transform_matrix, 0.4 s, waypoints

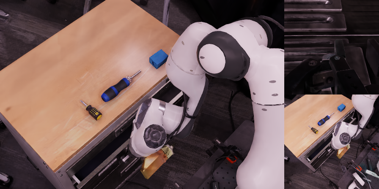R 435 138 -179, 34 1 -94, -4 100 0, 26. Camera 23 464 1088, 38 -36 -85, -68 -73 0
matrix: -0.938 -0.041 0.344 0.435 -0.039 0.999 0.015 0.138 -0.344 0.000 -0.939 -0.179; gripper: 0.026

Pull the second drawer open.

matrix: -0.965 -0.031 0.259 0.350 -0.030 1.000 0.008 0.134 -0.259 0.000 -0.966 -0.179; gripper: 0.000
